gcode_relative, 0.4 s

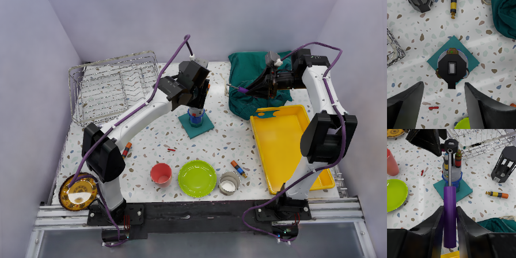R 365 -180 263, 12 97 -21, 99 -13 -1, 17. L 366 18 215, 66 -16 -73, -29 -96 -5, 55. Camera -178 23 961, 49 -1 -87, -3 -100 0

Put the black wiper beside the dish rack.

T1 G91 G1 X0.0 Y0.0 Z0.0 A0.0 B0.0 C0.0 S0.0
T2 G91 G1 X0.2 Y-0.7 Z0.9 A-0.3 B0.0 C-0.2 S55.8
